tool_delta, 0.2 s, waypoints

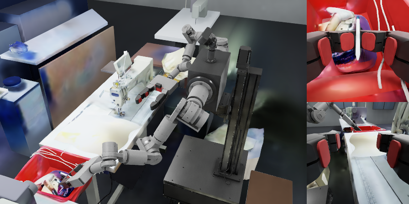R -58 1101 1586, -58 19 -79, -80 1 60, 106. L -483 1274 1099, -63 67 40, 53 -1 85, 2. Camera 1363, 0 56 83, 100 0 0

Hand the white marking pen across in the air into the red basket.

R491499499500500500499 L498500500501502501498
